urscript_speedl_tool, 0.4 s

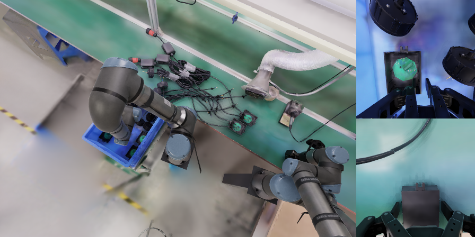R 665 1059 72, 0 100 -1, 84 -1 -54, 87. L -364 1208 349, 0 100 1, 85 0 -52, 24. Camera 1239, 0 96 30, 100 0 0

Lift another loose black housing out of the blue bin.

speedl(in_tool([-0.001, 0.000, 0.001, 0.00, 0.00, 0.00]), a=5) # right
rq_move(1) # right
speedl(in_tool([0.000, 0.000, -0.002, 0.00, 0.00, -0.02]), a=5) # left
rq_move(255) # left
